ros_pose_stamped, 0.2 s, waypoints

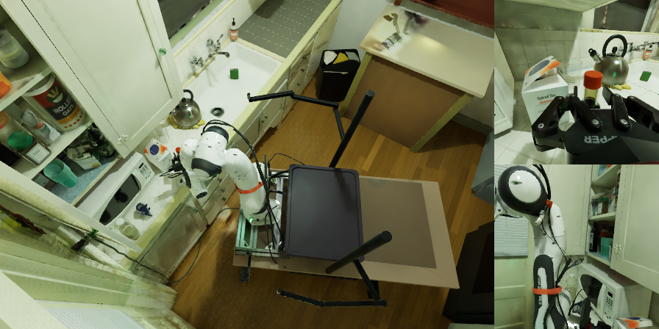R 478 -274 129, 57 -81 -14, -81 -58 0, 56. Camera -25 549 1644, 5 -46 -89, -99 -11 0
pose: {position: {x: 0.4782, y: -0.2738, z: 0.1286}, orientation: {x: 0.672, y: -0.345, z: 0.582, w: 0.301}}
gripper: {position: 0.0556}

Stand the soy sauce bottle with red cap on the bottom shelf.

pose: {position: {x: 0.4767, y: -0.2728, z: 0.1305}, orientation: {x: 0.670, y: -0.345, z: 0.584, w: 0.301}}
gripper: {position: 0.0161}
